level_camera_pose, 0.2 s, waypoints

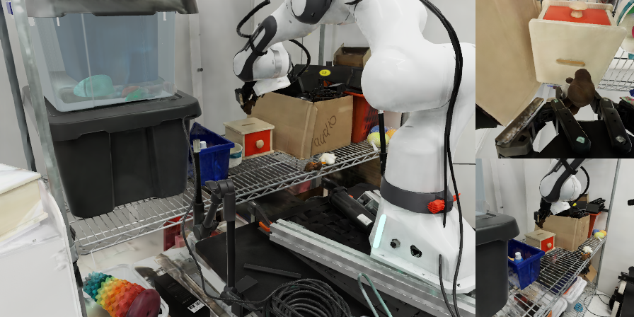R 35 378 1514, -17 86 49, -83 14 -54, 43. Camera 569, 0 37 93, 100 1 0
R509595628483586549417514446043

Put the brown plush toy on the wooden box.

R506602637483585549417515446003
